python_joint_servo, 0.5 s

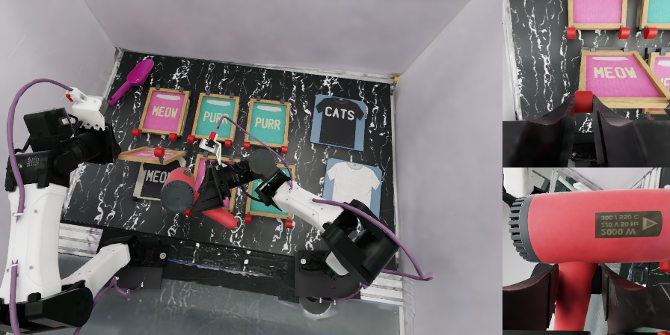R joints 48 98 49 58 -64 70, 135 92 242, -38 93 5, 43 23 -87, 54. L joints 11 67 70 -54 9 11, 280 335 217, 64 -4 -77, -7 -100 -1, 20. Camera 38 -43 856, 30 0 -95, 4 -100 1
right.servo_j([0.831, 1.707, 0.856, 1.011, -1.114, 1.225])
right.gripper.move(0.054)
left.servo_j([0.184, 1.169, 1.214, -0.939, 0.153, 0.199])
left.gripper.move(0.020)

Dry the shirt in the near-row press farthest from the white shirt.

right.servo_j([0.970, 1.886, 1.011, 1.013, -1.011, 1.165])
right.gripper.move(0.035)
left.servo_j([0.158, 1.257, 1.261, -0.789, 0.162, 0.159])
left.gripper.move(0.017)
